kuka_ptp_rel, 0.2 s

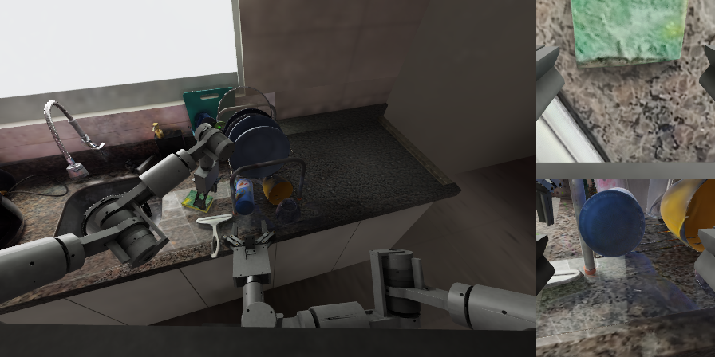R joints 134 -115 -162 -71 -37 93 84, 480 56 143, 94 11 -32, 12 -99 0, 74. L joints 34 104 -73 -46 -4 101 -111, 646 233 42, 6 16 -99, 94 -33 0, 74. Torso joints 42. Base. Camera 106 -1 786, 66 0 -75, 1 -100 1

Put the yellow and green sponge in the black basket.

L: PTP_REL {A1 -0.09, A2 0.13, A3 0.24, A4 3.80, A5 0.00, A6 -3.04, A7 -0.33}
